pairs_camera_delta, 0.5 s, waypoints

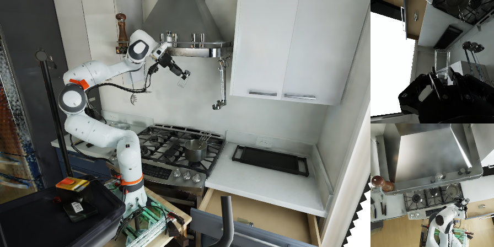R -4 -261 1177, 76 62 20, 5 -37 93, 40. Camera 857, 0 -93 -38

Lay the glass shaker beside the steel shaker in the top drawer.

position x=+76 y=+170 z=-1 rotation rx=+4.4 ry=+0.5 rz=+15.1 grip=-40
